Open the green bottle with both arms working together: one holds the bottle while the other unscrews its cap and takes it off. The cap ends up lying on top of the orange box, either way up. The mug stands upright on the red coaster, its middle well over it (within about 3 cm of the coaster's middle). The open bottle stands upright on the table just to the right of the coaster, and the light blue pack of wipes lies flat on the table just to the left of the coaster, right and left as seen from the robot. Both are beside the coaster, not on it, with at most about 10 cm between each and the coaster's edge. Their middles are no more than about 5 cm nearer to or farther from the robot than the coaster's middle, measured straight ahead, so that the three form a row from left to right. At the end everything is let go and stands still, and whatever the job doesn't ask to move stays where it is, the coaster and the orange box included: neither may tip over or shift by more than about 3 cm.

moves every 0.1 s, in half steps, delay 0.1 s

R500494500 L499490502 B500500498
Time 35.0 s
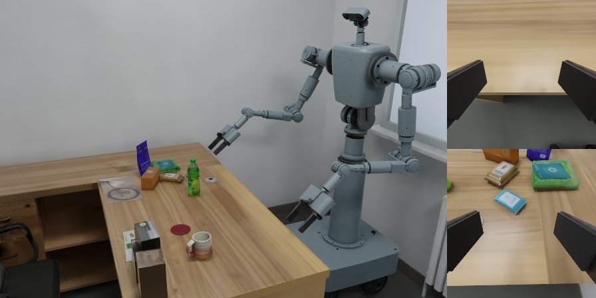C520 R484704799429565473464501593088e619666857 L577719614433569473464501593088e713669661 E500541

R502490501 L497478501
R504480495501500496500 L486466518500510506500
R507470492503498493500 L475460535502520511500
R510458487504496489500 L468454550501528515500
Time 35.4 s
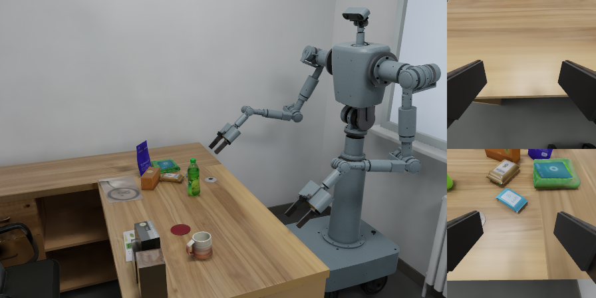C520 R486699798433570473463500593088e614665855 L572711621426565481473497596088e715668656 E500541

R514454482508496484500 L462448560502532518500
R513448477509496482500 L460448564502534518500
R513446477509496482500 L460448564501534520500
R513448477509496482500 L460448564501532520500
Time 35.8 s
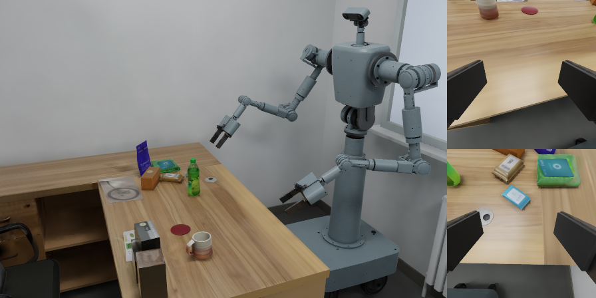C520 R490689795445580477460499592088e604661849 L564701636416554502498493600088e717664641 E500541

R512448475509496482500 L461448562502532518500
R511448476509496482500 L460446564502534518500
R513448477509496482500 L461446562500534517500
R511456478507496483500 L468456550501528515500
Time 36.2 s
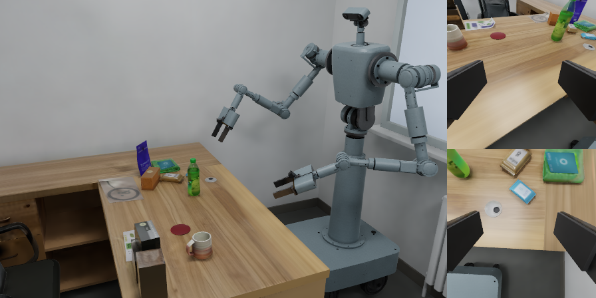C520 R493680791456588481457498590088e593656843 L556690649412543522521492597088e713658627 E500541

R508464479505498487500 L471462540499522513500
R504480489503500493500 L485480518499512508500
R500494494 L494494500
L500504496
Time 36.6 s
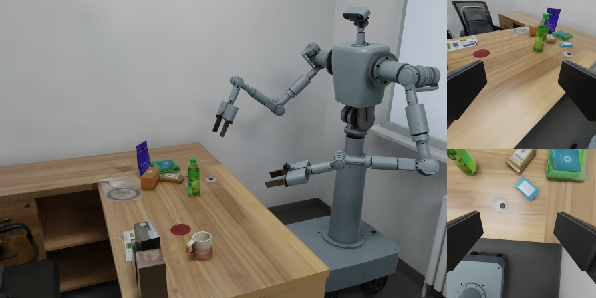C520 R493674788462591483456499590088e586651839 L553685654412537531531493595088e708652616 E500541

R501504498
hold
L500498496
hold
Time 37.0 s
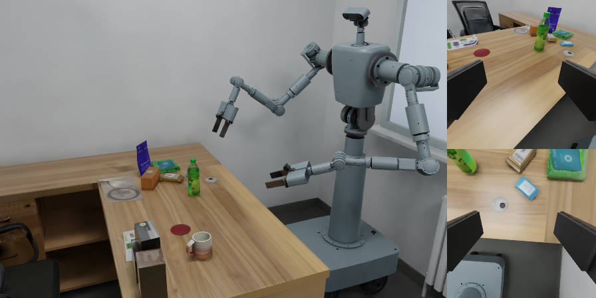C520 R493674788462591483456499590088e586651838 L553686654412537531531494595088e708652615 E500541

hold
B505499501
B510499502
B515498503
B518497504
B519497505
B519497505
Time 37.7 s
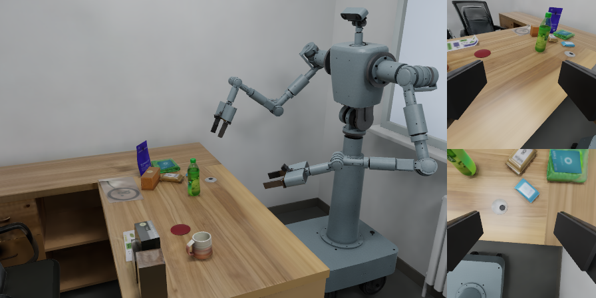C520 R489674786462591483456499590088e582651837 L549686653412537531531494595088e705652614 E500541

B519497505
B519497505
B519496505
B519496505
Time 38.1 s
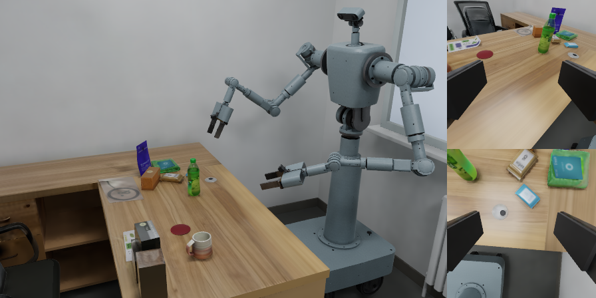C520 R485674784462591482455499589088e577651835 L546686651412537530530494595088e702652614 E500541

B519496505
B519496505
B519496505
B519496505
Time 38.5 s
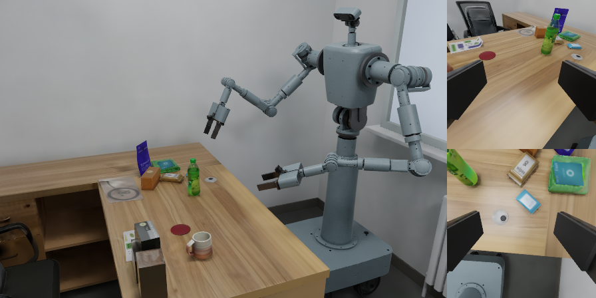C520 R480674781462591482455499589088e572651833 L542686648412537529529494595088e698652613 E500541

B519497505
B519497505
B519497505
B519496505
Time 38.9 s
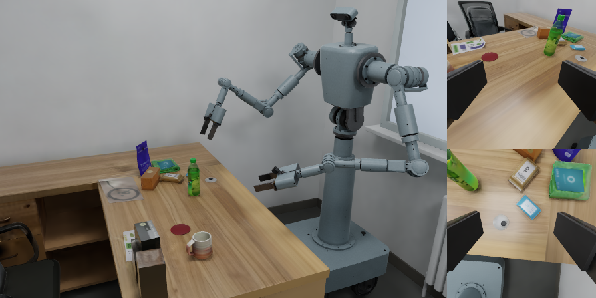C520 R475674777462591482454499589088e566651831 L538686646412537528528494596088e695652612 E500541

B519496505
B519496505
B520496505
B520496505
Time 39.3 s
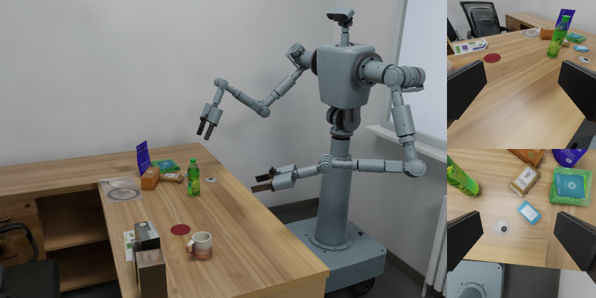C520 R470674774463591481453499588088e560651828 L534686643411537528527494596088e691652611 E500541

B520496505
B519497505
B519497505
B519497505
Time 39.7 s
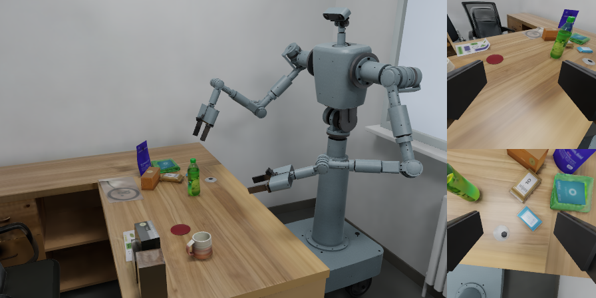C520 R465674772463591481452499588088e556651826 L531686641411537527526494596088e688652610 E500541

B519496505
B519496505
B519496505
B519496505
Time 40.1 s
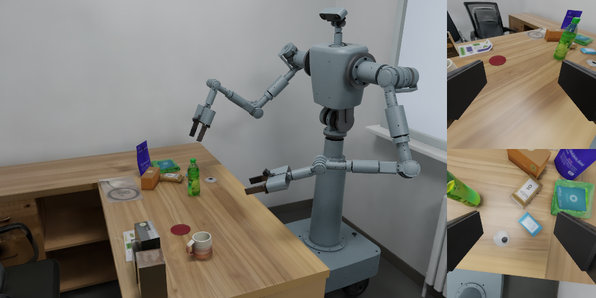C520 R461674769463591481451499587088e550651824 L528686638411537526526494596088e685652609 E500541

B519496505
B519496505
B519497505
B519497505
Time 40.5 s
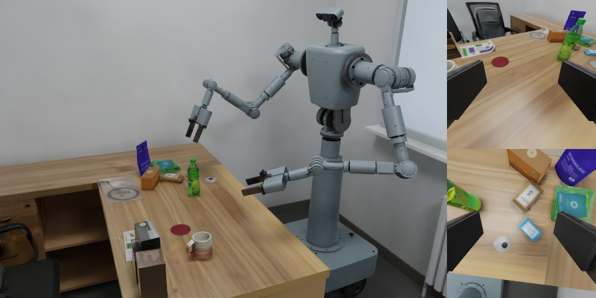C520 R455674765463591480450499587088e544651821 L524686636411537525524494597088e682652608 E500541

B519497505
B519496505
B519496505
B519496505
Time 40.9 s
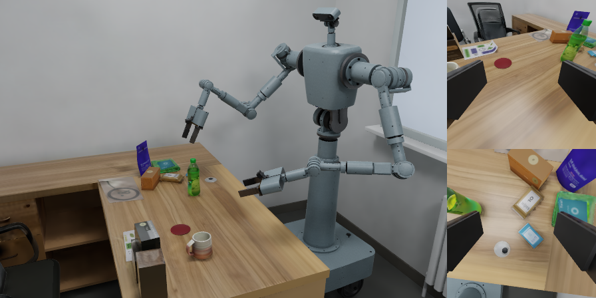C520 R451674762463591480450499586088e540651819 L521686633410537524524494597088e679652607 E500541

B519496505
B519497505
B519497505
B519497505
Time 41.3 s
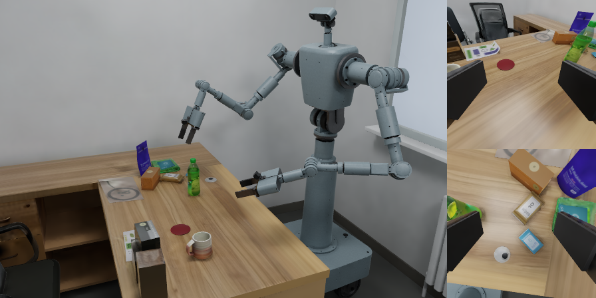C520 R446674759464591480449499586088e535651817 L517686631410537524523494597088e675652605 E500541

B519496505
B519496505
B519496505
B519496505
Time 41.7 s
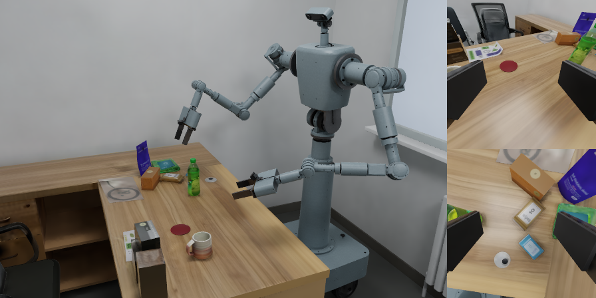C520 R441674755464591479448499585088e529651814 L513686628410537523522494597088e672652604 E500541

B519496505
B519496505
B519497505
B519497505
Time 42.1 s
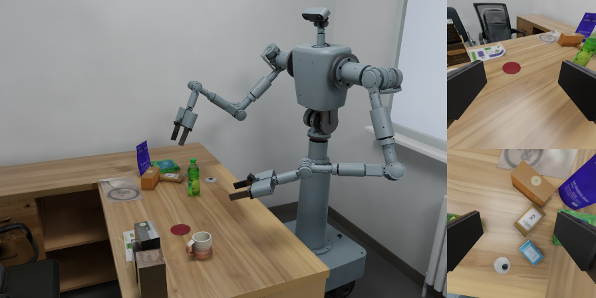C520 R437674752464591479447499585088e524651812 L510686625410537522521494598088e669652603 E500541

B519497505
B519497505
B519496505
B519496505
